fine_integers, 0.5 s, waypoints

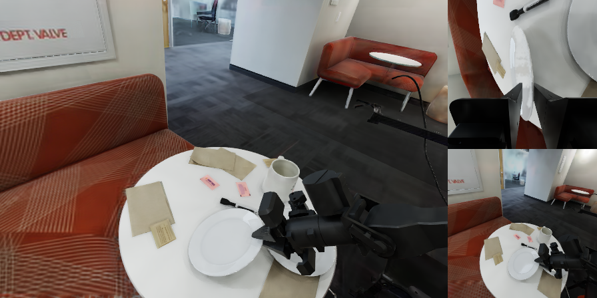R 379 33 85, 68 26 -68, -64 -24 -73, 13. Camera 295 318 522, 48 -64 -60, -74 -66 11
37857,3283,8543,-19730,13723,-5863,1317

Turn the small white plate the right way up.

37792,3209,7125,-19708,13764,-5790,3011
